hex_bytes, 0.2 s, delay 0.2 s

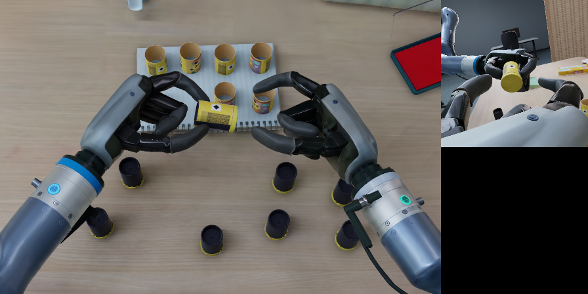R 51 676 344, -99 -12 10, 7 22 97, 56, tips 16 43 141, 13 133 146, 1 82 87, -17 76 79, -36 79 73. L -11 682 342, 98 -20 2, 1 16 99, 30, tips 12 54 145, 15 120 143, 21 79 98, 37 78 84, 54 84 80. Camera 879, 1 91 41, 100 -1 0

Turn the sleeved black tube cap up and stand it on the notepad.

80A7FD81A8438708576E08008008008008008008008008008008008008008008007EE7FA8047BC73177ABDC800800800800800800800800800800800800800800800
